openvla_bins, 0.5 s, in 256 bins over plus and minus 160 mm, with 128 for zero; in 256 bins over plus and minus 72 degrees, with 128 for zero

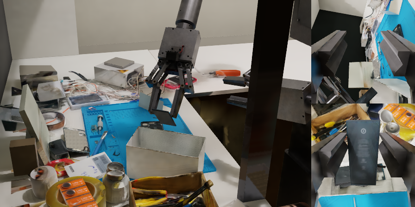R 18 15 880, -25 92 -30, -94 -15 30, 38. L 183 -32 959, -67 -16 72, 24 88 41, 42. Camera 561, 0 -91 -42

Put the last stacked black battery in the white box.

127 197 162 128 128 128 99 128 128 128 128 128 128 127
